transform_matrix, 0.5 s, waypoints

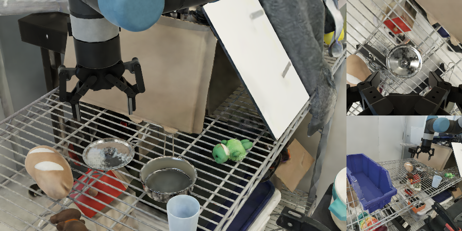R 728 -125 96, -1 -1 -100, -66 -75 1, 85. Camera 210 364 558, 50 -67 -55, -80 -60 0
matrix: 0.754 -0.657 -0.006 0.728 -0.657 -0.754 -0.005 -0.125 -0.001 0.008 -1.000 0.096; gripper: 0.085

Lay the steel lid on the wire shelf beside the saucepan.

matrix: 0.755 -0.656 -0.005 0.728 -0.656 -0.754 -0.004 -0.125 -0.001 0.006 -1.000 0.097
